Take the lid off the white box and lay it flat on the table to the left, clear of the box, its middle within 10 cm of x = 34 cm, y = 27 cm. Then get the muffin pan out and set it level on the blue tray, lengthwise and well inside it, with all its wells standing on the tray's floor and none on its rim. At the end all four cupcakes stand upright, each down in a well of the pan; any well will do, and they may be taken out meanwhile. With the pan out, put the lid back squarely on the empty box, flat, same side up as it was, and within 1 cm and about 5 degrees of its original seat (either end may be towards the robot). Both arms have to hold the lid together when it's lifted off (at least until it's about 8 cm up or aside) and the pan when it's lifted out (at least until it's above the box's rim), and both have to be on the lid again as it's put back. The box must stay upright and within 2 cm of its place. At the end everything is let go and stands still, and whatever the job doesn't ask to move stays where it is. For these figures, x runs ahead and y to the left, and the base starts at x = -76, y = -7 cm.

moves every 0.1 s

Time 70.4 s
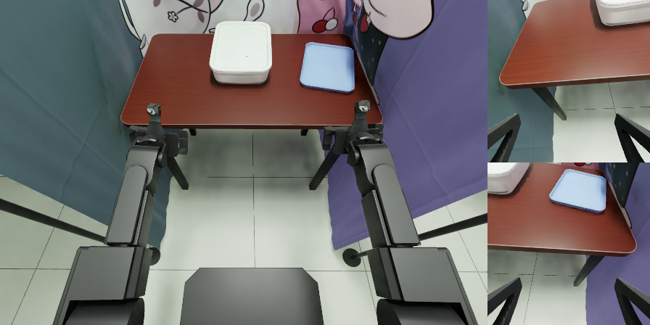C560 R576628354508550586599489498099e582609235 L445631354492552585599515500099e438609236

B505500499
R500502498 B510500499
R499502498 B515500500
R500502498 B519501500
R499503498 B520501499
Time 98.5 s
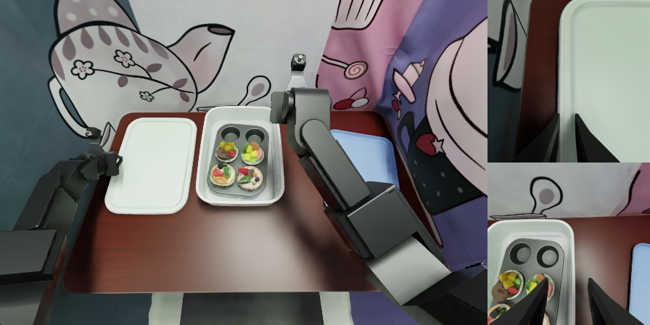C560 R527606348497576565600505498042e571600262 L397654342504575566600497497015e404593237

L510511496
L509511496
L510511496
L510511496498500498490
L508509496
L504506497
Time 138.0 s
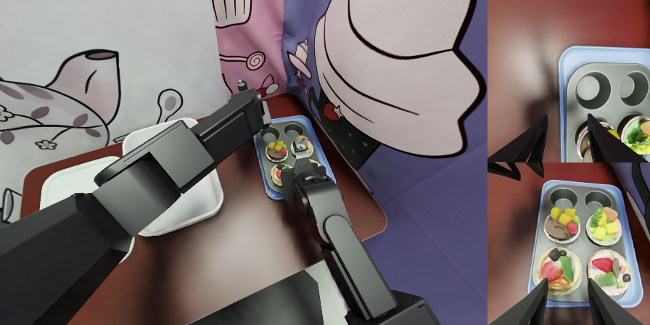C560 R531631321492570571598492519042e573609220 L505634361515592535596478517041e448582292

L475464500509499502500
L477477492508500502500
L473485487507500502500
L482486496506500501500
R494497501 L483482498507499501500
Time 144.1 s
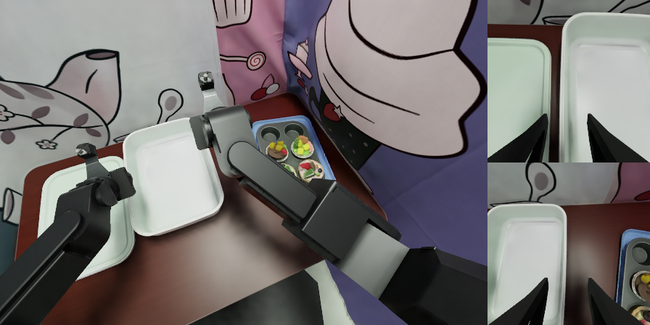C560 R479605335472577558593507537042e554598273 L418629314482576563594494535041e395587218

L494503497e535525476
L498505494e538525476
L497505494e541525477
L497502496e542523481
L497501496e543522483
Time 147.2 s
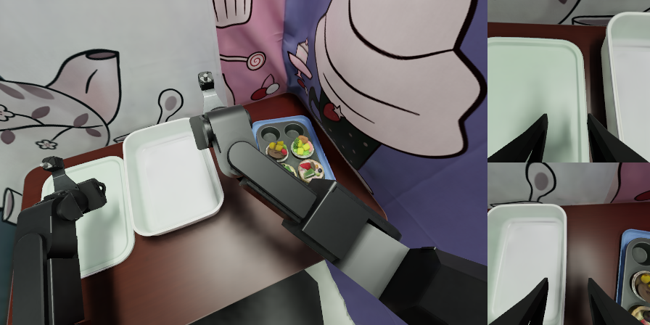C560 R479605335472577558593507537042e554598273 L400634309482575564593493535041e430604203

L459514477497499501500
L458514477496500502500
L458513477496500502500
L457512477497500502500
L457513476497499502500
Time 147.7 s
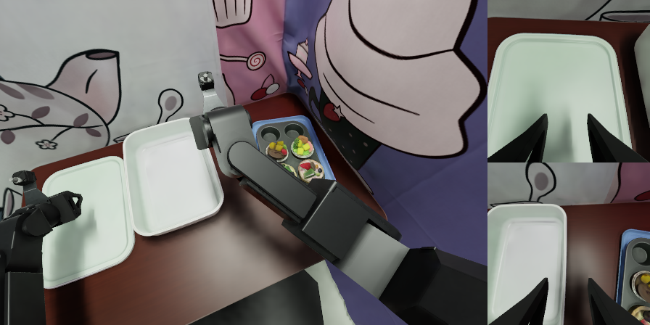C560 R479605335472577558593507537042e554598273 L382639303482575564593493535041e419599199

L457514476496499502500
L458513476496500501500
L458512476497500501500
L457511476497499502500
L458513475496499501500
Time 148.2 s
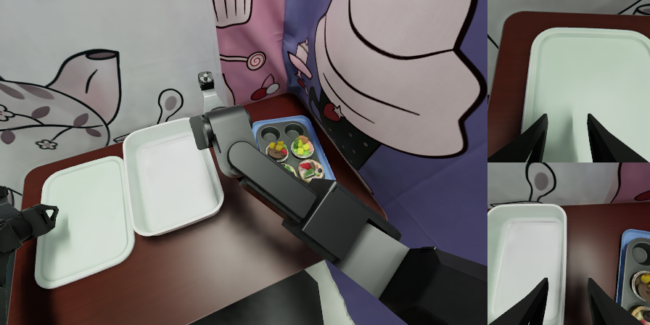C560 R479605335472577558593507537042e554598273 L366644296481575564593493535041e410594198

L460513477496499501500
L464511478496499501500
L477515483497499501500
L486518488
L492517490497500501500
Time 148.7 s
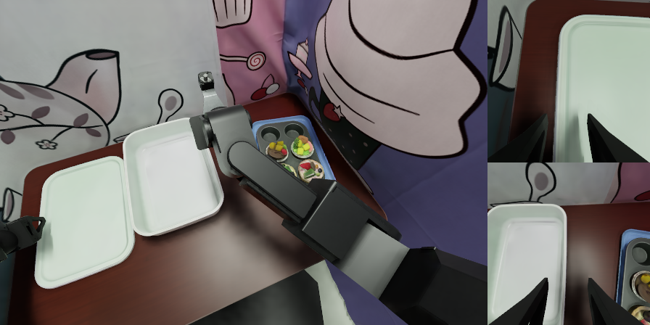C560 R479605335472577558593507537042e554598273 L356651290480576562593494537041e405590198

L494512494
L494507499
L495503501
L495502502
L494502502
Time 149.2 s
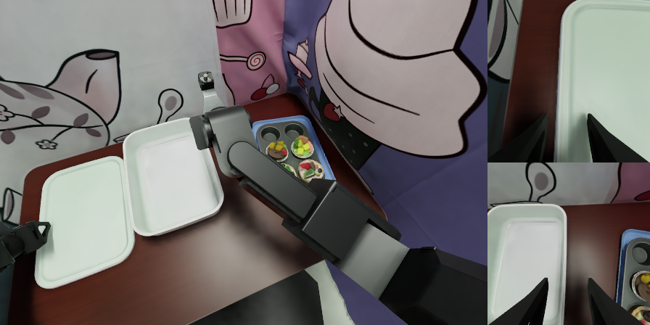C560 R479605335472577558593507537042e554598273 L356655289480576562593494537041e405591199

L494503501
L494503501
L494504501
L496506500
L497505498
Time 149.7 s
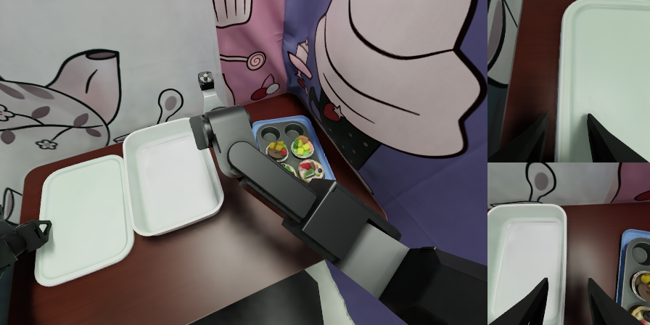C560 R479605335472577558593507537042e554598273 L355656291480575563593494537041e404591201

L498505496497501500500
L498505496497501500500
L498505496
L498505495
L498505496
L498505495
L498505495
L498505495
L498505495
L498505495
L498505496
L498505495
L498505496497501500460
L498505495497501500460
L496505493497500500473
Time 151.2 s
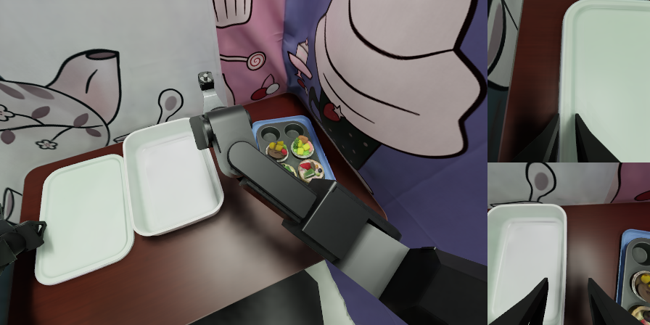C560 R479605335472577558593507537042e554598273 L354656291480575563593495536016e404591201

L499506494497500500485
L499506494497500500485
L500506494497501500485
L500506494
L500506494
L500506494
L500506494
L500506494
L500506494
L500506494
L500506494
L500506494
L500506494
L500506494
L500506493
L500506493
L498499500500500500490
L497493507502500501490
L496487508
L496481509503500501490
L496465509
L497450508502501502490
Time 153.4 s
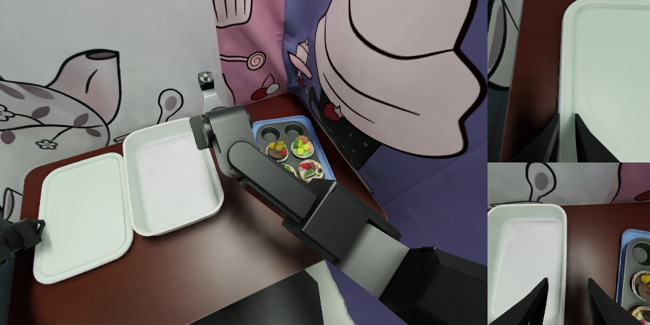C560 R479605335472577558593507537042e554598273 L355654292481577561593493537016e404590201

L497434509503502503490
L498430506502503503490
L509433510502503504490
L519435517503503506490
L532451521505504504490
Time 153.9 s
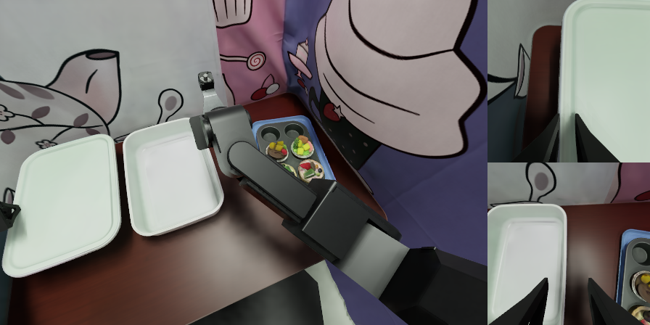C560 R479605335472577558593507537042e554598273 L358628295480578560593495537015e405590197

L539467520505503503490
L540481516503502501490
L542479520504503501490
L539472524505503502490
L539472524506503502490
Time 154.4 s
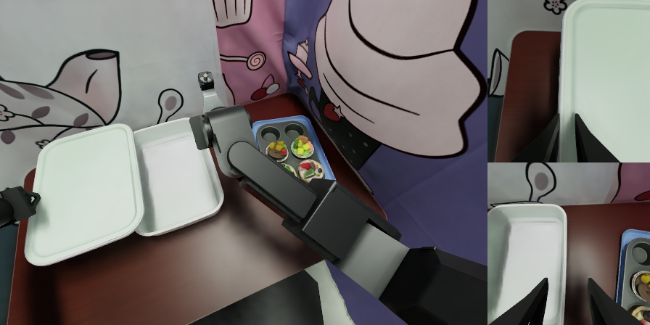C560 R479605335472577558593507537042e554598273 L374623300479578559593496538015e412595199

L540475522505503502490
L541477521504503501490
L540477521505503501490
L540477522506502501490
L541480521505502500490
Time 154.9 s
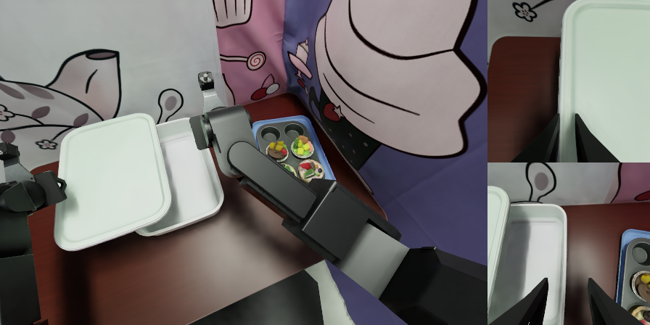C560 R479605335472577558593507537042e554598273 L391620307479578559593497537015e419600204

L542481522505503500490
L540482522505503501490
L538483520505502500490
L535485518504502500490
L524485514504502500490
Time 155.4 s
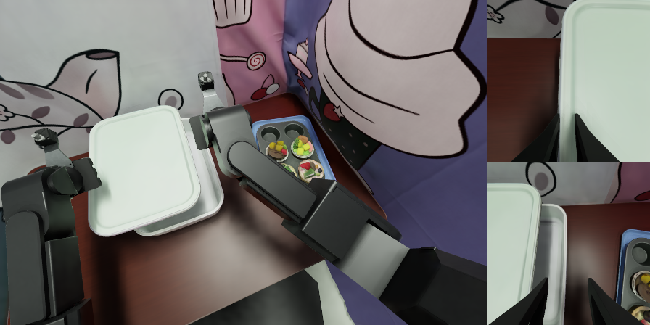C560 R479605335472577558593507537042e554598273 L406619313480578559593497536015e427605211

L519485512505501500490
L516486510505500501490
L520487510504502500490
L517486510504502500490
L511485509505501501490
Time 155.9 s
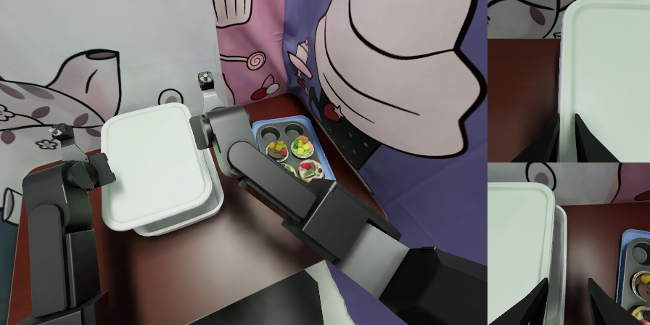C560 R479605335472577558593507537042e554598273 L412619316481578560594496535015e431607214

L509485507505500500490
L510486507504501500490
L510486507504501501490
L511486508504501501490
L510486507504501500490
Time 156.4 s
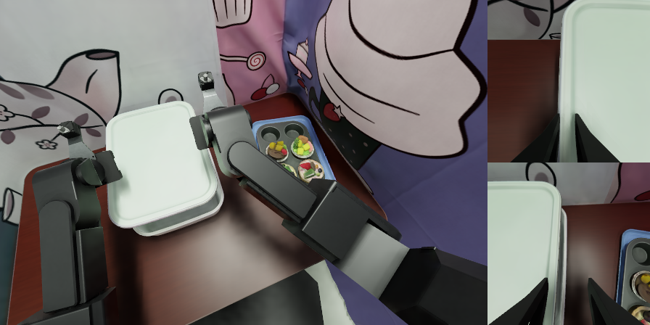C560 R479605335472577558593507537042e554598273 L416618318480578560594497535015e433608215

L507486506504501500490
L504486505504500500490
L503487503504500500490
L503486504504500501490e496499501
L503486504504501501490e496499501
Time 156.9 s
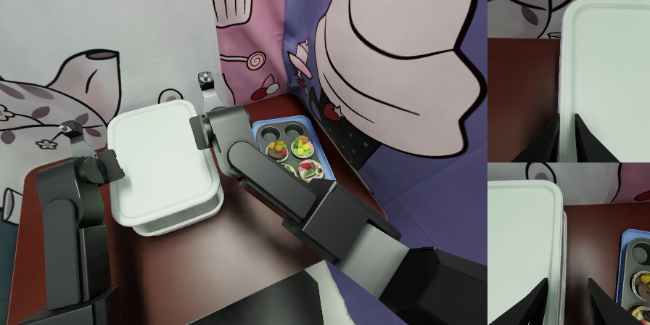C560 R479605335472577558593507537042e554598273 L417618319481578560593495536015e434608216

L503486504504502501490
L498489502503500501490
L498493502
L498495501
L498496501
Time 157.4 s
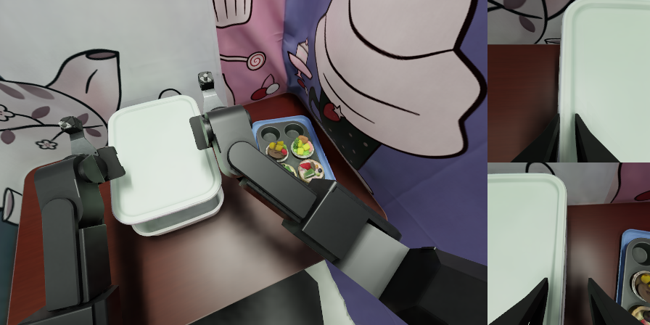C560 R479605335472577558593507537042e554598273 L418615319481576562594495534015e434608216

L498498500
hold
hold
hold
R494501504500501500500
R487502508500502500500
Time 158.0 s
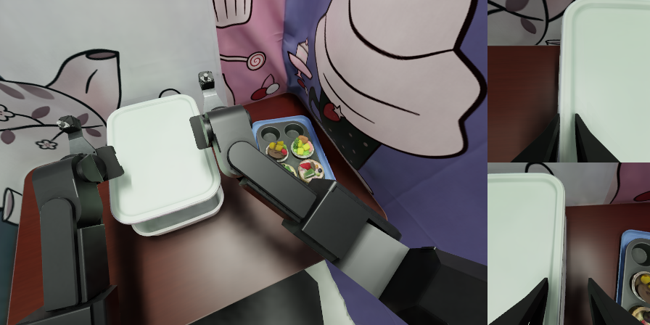C560 R479605336472576558593506536042e553597274 L418615319481576563594495534015e433608216

R480508511500502499500
R475510511500502500500e479490513
R483510507e488490513
R492513503
R496515500
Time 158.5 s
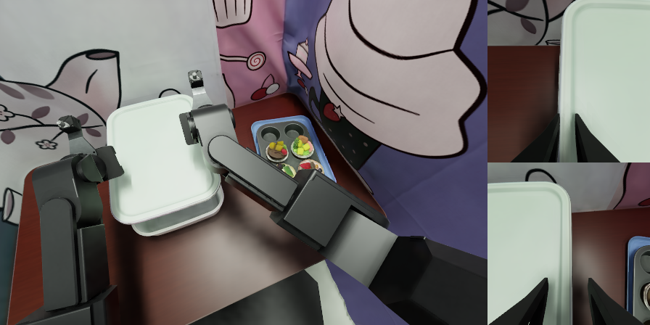C560 R473608341474575561594506533042e549594278 L417615319481576563594495534015e433608216

R497515496
R497515495e501498503
R497514496e502497504
R500513496499499497500
R503510501
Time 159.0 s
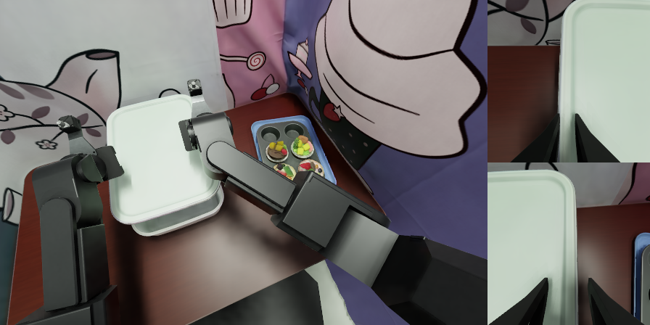C560 R472612339473576559594507534042e549594278 L417615319481576563594495534015e433608216

R501510501
R501511500
R501512498e503497504
R501513497e503497504
R502510500
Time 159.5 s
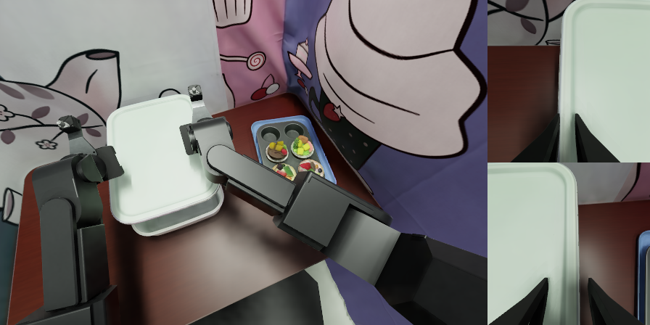C560 R472615339473576559594507534042e550594279 L417615319481576563594495534015e433608216

R502505502
R501504501
R500503500
R501503500
R500503500
R500502500
R500502500
hold
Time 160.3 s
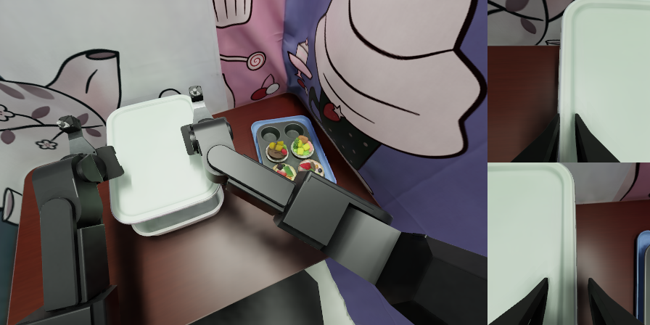C560 R472616340474576559594506534042e550594279 L418615319481576563594495534015e433608216

hold
hold
R500500500499500500460
R500500500500500500460
R500499500500500500472
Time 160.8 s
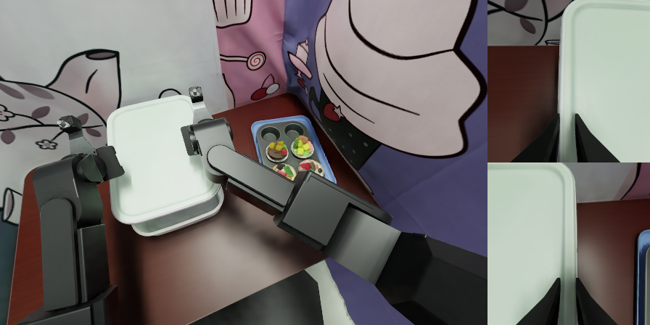C560 R472617339474577559594506534016e550594279 L418615319481576563594495534015e433608216

R500498500500500500486
R500498500500500501486
R500498500500500501486
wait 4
R501507498 L500507499
R502514496 L500515497
R504525492 L502528493
R505531491497500499490 L504538488497499498490
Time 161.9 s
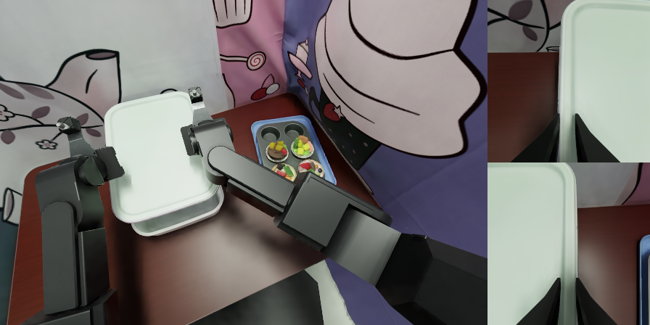C560 R471618340472574561593507535016e550594278 L417616320479572567594496534015e433607215

R507531489496500498490 L505539487494499498490
R508526492497500498490e507503495 L507535489494499497490
R506520495e507501498 L505529492496499498490
R506518496 L505529491496499498490
R505517496 L504527492496499498490
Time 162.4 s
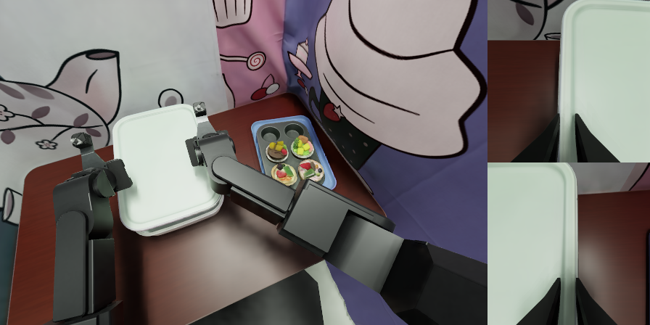C560 R472626338472576559593507535016e551596276 L418625318479573566594496534015e435607211

R505515497 L504525493496499498490
R505516496 L504526492496499498490
R504515495 L504524491495499498490
R504515495 L504524491495499498490
R504515496e503500500 L503523492496499498490
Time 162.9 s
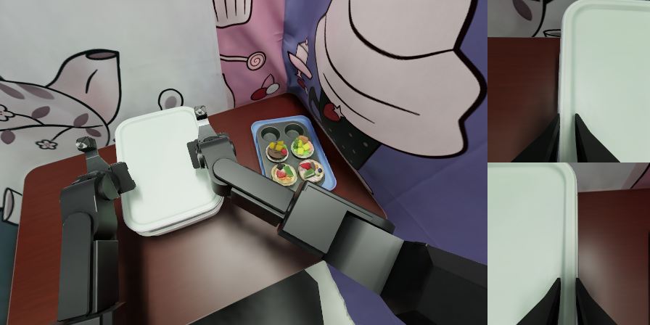C560 R472630338472576559593507535016e551596276 L418628318479572566594495535015e436607210

R504515495e503499501 L503524492496499498490
R504511496 L504521492496499498490
R504507497 L503515494496499498490
R503506497 L503513495497500498490
R503506497 L503512495497500498490
R503506497 L503513495497499498490
